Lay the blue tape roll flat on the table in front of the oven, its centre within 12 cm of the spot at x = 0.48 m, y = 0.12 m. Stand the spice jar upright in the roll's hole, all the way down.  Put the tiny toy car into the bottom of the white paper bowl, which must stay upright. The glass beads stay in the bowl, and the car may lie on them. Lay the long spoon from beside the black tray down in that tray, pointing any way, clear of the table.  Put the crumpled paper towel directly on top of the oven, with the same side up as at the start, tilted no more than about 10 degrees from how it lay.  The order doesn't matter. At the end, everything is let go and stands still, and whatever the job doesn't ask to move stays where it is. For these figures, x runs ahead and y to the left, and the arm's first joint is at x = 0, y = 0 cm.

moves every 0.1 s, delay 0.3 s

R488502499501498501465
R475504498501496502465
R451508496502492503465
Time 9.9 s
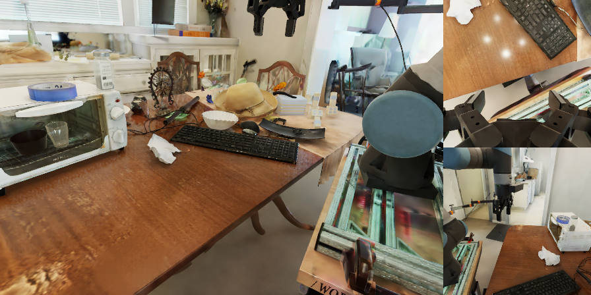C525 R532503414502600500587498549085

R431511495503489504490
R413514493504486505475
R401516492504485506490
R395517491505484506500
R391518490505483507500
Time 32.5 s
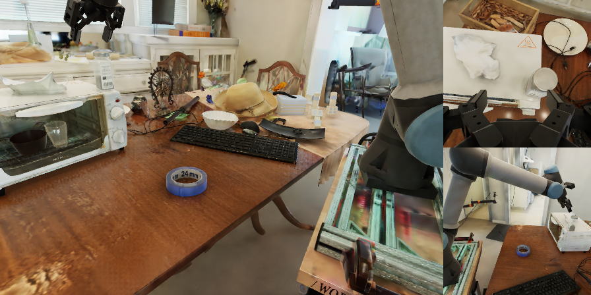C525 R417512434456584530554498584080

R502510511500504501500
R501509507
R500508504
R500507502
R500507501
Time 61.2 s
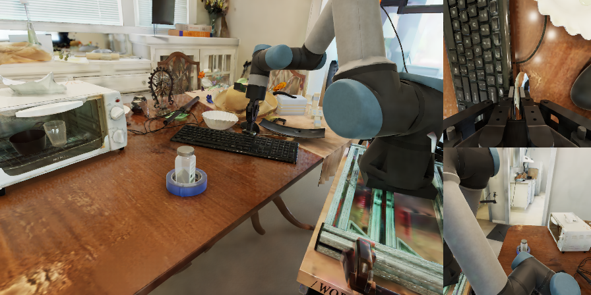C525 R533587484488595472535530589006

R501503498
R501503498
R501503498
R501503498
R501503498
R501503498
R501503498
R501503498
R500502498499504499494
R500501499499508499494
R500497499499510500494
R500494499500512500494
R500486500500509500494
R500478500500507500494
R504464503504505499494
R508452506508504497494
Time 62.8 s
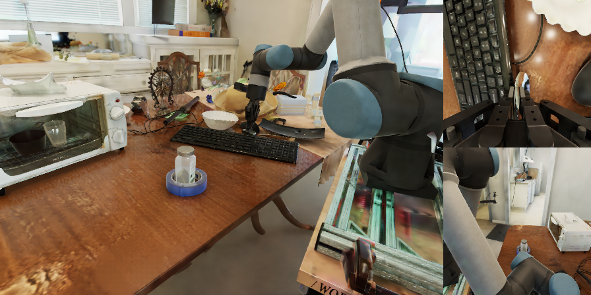C525 R533587484486595472541531586006

R522453514520505494494
R535458520530506491494
R542472523539506489494
R545483525545507488494
R547493526548507487494
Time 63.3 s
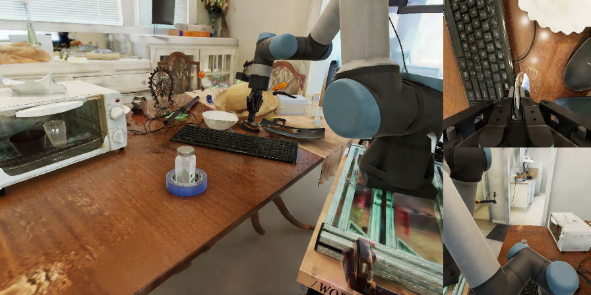C525 R535577486487597480547524585006

R548499526549508487494
R547501525546508487494
R546503522542507488494
R537503516532506491494
R528503511524504493494
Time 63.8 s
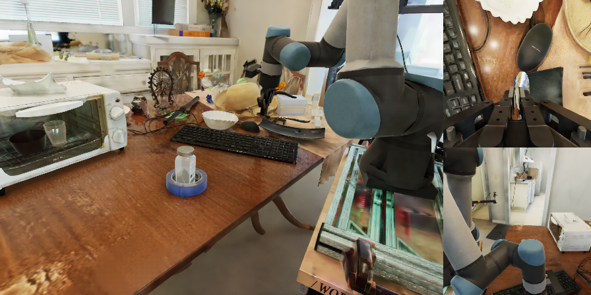C525 R548572493500597525552479583006

R518502506515503496494
R511502503509502497494
R506502501504501498494
R503502500
R502502499
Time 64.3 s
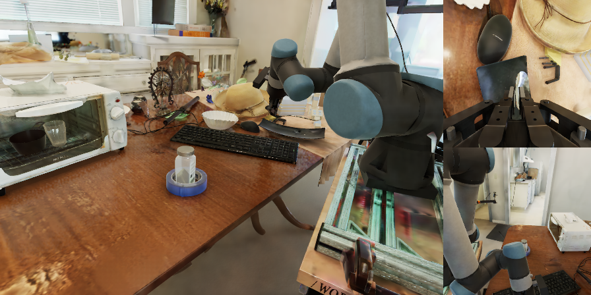C525 R558573499511583554553449568006

R501502499
hold
hold
hold
hold
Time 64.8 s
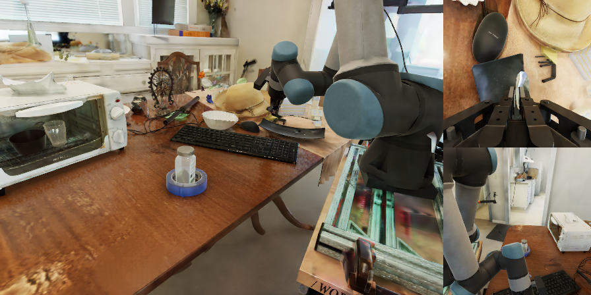C525 R559573499512582556553446566006

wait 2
R499511500
R498522499
R497528499
R497530499
R498527500
R498524501
R499517501
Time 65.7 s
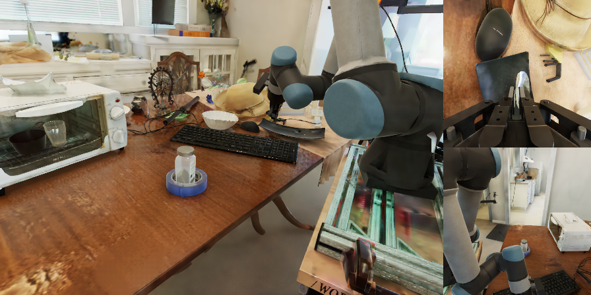C525 R559578498513582556553447566006

R499510501
R499505501501500501518
R499502502501500501518
R499501502501500501518
R500500502501500501518
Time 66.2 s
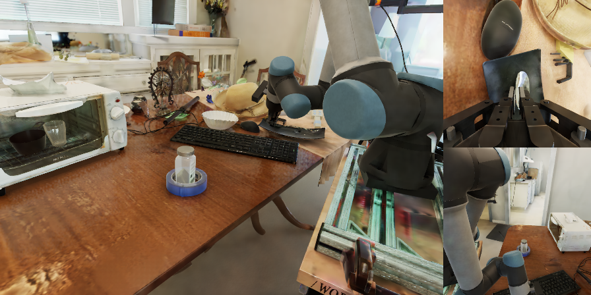C525 R559584498513582556552447566006

R500500501500500500511
hold
hold
hold
hold
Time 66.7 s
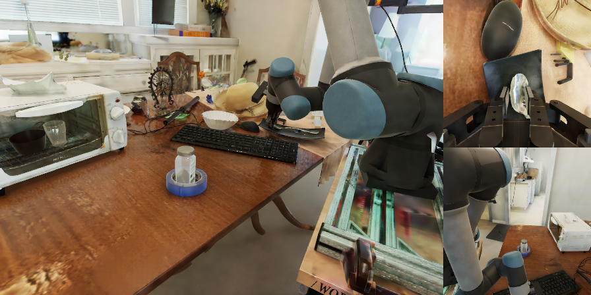C525 R558585498512582557553446566024

hold
hold
hold
hold
hold
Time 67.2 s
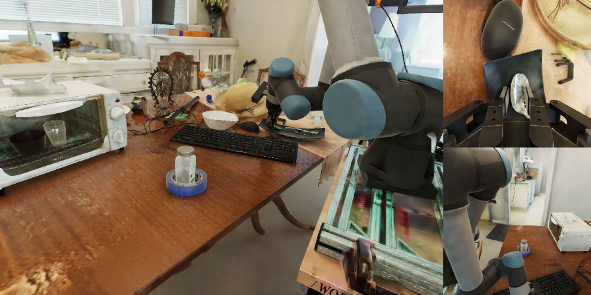C525 R558585498512582556553447566024

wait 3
R499490494
R497480488
R497458484500500500540
R497439482500500500540
R498427486500500500540
R498420489500500500540
R499432493500500501540
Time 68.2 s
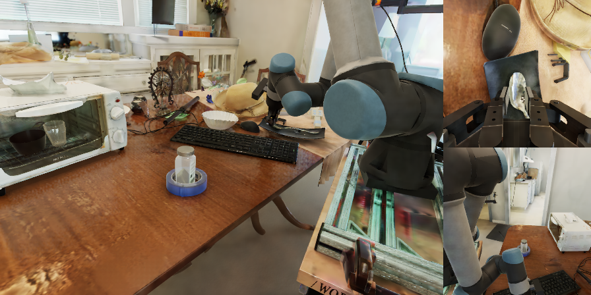C525 R558580496512582556552446566024

R500445495500500501537
R500464497500500501523
R500479498500500500521
R500489499500501500514
R500495499
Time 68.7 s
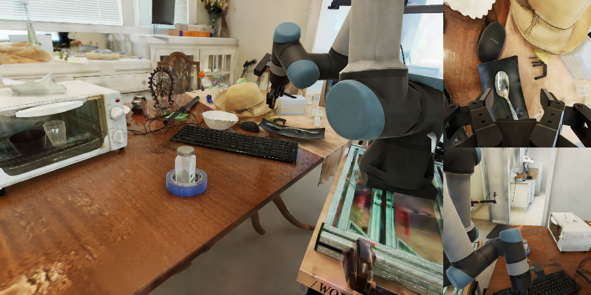C525 R557559494512581557552446566067

hold
hold
hold
hold
hold
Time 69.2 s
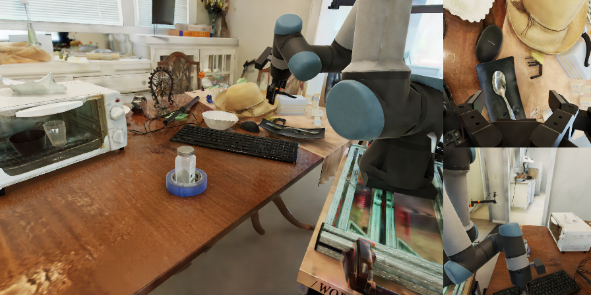C525 R558555493512581557553446566085

hold
hold
hold
hold
hold
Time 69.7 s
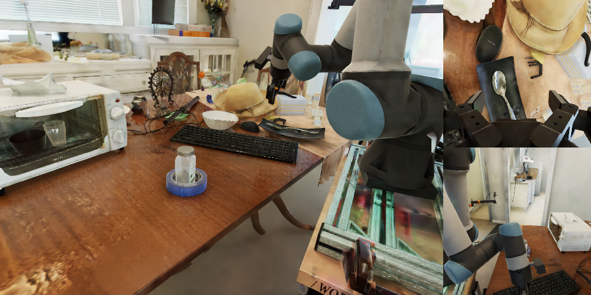C525 R557555493513581557553446566085

hold
hold
hold
hold
hold
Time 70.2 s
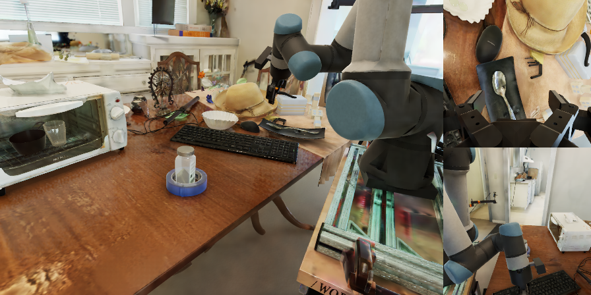C525 R557555493512581557553446566085

done
